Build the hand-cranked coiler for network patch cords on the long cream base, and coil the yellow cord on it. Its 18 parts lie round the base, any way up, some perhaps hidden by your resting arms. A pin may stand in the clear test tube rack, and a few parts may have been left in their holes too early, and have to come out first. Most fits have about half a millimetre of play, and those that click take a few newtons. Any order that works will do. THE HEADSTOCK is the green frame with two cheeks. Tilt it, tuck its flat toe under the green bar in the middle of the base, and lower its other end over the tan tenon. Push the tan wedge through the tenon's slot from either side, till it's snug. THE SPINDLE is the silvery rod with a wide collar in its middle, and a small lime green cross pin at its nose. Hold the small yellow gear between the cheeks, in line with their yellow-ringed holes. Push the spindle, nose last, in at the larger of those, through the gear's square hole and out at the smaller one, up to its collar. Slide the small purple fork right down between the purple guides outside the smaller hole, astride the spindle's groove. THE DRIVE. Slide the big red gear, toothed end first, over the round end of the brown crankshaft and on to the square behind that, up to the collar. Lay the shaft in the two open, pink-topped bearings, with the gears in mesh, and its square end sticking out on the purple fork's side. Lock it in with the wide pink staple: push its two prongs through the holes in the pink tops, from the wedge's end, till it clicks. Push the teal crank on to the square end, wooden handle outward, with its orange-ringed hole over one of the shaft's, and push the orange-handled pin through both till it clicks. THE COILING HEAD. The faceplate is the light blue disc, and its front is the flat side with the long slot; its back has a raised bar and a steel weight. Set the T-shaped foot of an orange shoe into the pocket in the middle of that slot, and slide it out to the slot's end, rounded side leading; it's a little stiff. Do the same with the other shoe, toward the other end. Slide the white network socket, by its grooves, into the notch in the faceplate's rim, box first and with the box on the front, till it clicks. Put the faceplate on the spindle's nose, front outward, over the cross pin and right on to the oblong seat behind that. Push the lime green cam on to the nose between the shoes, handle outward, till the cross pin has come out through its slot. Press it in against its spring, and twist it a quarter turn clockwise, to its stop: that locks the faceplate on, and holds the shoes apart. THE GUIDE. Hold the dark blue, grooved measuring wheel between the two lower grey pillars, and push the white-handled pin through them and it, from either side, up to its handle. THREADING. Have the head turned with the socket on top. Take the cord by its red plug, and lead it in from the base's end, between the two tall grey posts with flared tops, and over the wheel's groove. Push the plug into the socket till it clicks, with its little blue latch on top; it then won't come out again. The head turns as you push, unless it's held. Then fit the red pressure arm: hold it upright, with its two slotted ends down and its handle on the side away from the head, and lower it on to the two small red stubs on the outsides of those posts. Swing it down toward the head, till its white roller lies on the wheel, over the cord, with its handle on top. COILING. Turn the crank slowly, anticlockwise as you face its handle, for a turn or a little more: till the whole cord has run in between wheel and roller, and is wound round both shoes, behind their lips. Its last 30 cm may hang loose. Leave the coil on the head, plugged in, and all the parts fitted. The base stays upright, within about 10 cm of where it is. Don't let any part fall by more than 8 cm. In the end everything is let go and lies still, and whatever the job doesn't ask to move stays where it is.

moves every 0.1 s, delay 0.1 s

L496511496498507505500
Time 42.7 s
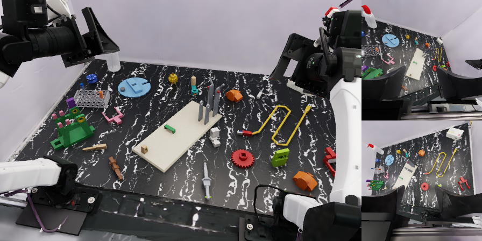C544 R565597391496552585594530486090 L448586407548531582582452470090

L492523493497513510500
L484534494496516515500
L481541493495518518500
L485536492495519517500
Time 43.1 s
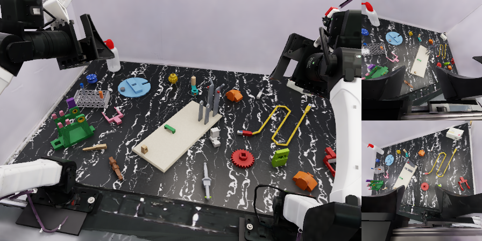C544 R565597391496552585594530486090 L443592408548538579585459468090

L485535494496518517500
L483536496495518518500
L480536498496515517500
L477537499496515518500
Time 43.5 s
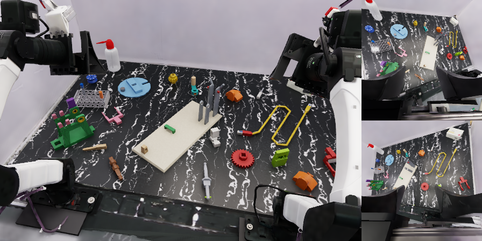C544 R565597391496552585594530486090 L434603408548552571588474460090

L476538499496515518500
L479533498497514517500
L477534499496514517500
L476534500496514517500
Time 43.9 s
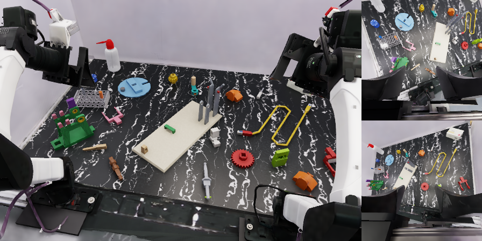C544 R565597391496552585594530486090 L426614409543564564587488453090

L478529500497512515500
L477532500496512516500
L475533500496512518500
L476529500496510516500
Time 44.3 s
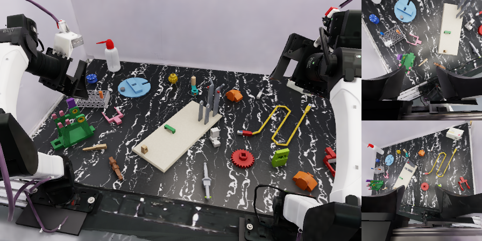C544 R565597391496552585594530486090 L420622411540572557584497445090

L472531501496509517500
L470533502496509518500
L473530501496508516500
L472531503497509517500
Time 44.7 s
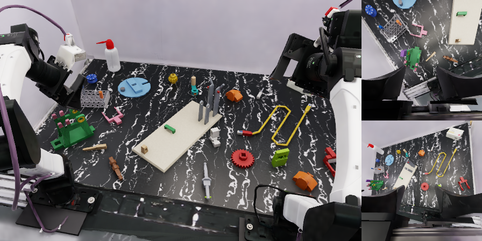C544 R565597391496552585594530486090 L413632411533580550578506438090

L471529505498510518500
L474526505498509516500
L476524505498507513500
L479520505499506509500
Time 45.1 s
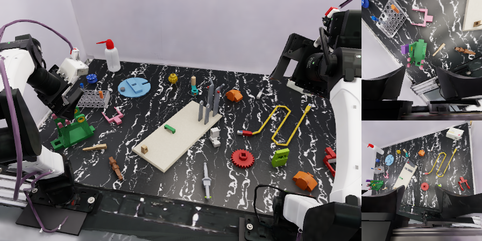C544 R565597391496552585594530486090 L405641412524587543570515430090

L481519504500505507500
L485516503500504505500
L488513502499502503500
L490511500
